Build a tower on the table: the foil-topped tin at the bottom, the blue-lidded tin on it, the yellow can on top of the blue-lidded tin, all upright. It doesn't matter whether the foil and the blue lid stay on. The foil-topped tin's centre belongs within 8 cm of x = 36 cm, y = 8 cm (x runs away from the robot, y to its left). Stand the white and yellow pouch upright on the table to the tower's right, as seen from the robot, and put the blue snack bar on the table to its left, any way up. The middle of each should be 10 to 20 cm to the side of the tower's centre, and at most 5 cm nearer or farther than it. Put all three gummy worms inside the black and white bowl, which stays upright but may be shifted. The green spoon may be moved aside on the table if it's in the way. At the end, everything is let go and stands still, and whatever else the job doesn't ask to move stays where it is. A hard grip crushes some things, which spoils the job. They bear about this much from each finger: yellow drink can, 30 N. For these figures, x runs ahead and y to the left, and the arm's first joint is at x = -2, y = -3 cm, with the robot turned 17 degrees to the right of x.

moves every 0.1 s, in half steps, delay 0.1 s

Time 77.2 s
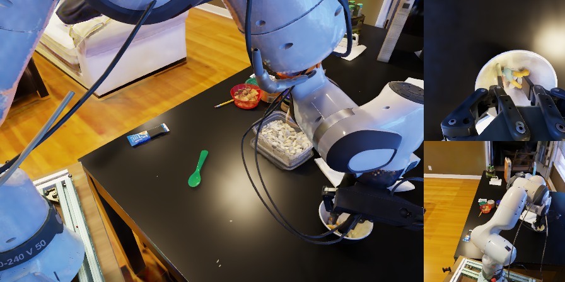C542 R571646343499600501406499533035e482506326

hold
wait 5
R499472498
R499446498
R498404501
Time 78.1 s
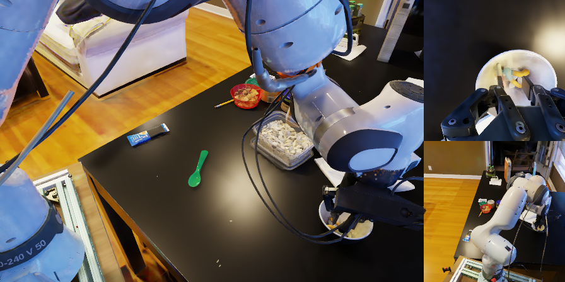C542 R571645343499600501406499533035e481505326

R498372504
R494370545504506499500
R489380586508512501500
R486404631511518501500
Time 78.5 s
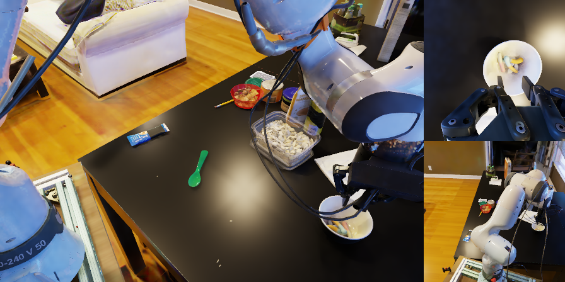C542 R573628346500600502406499533035e476498326

R485426658514524501500
R491438671514528501531
R496442673516530500531
R502442667517532498529
